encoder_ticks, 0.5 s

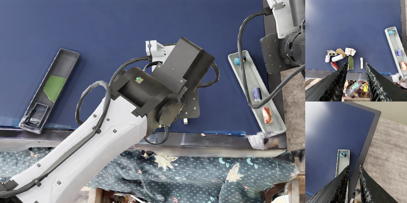R joints 14 119 111 -45 -2 -3, 527 -172 190, 57 18 -80, 29 -96 -1, 24. L joints -40 119 110 -53 -17 -38, 428 25 180, 54 -7 -84, 1 -100 9, 44. Camera -15 21 940, 50 5 -87, 1 -100 -5
2205,3403,3306,1540,2021,2020,24,1598,3399,3304,1447,1855,1619,44

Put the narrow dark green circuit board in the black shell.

2205,3403,3306,1540,2021,2020,24,1629,3438,3368,1360,1902,1636,45
